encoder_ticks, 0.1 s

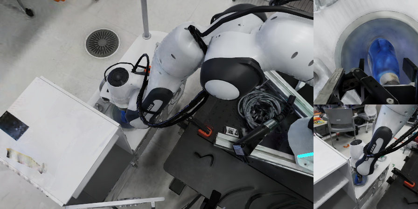R joints 12 82 4 -78 -13 160 -37, 591 184 17, 0 1 -100, -88 47 0, 66. Camera 283 408 1081, 20 -29 -94, -82 -57 0
2189,2981,2090,1155,1904,3872,1627,66

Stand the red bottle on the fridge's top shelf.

2194,2976,2085,1151,1904,3872,1637,70
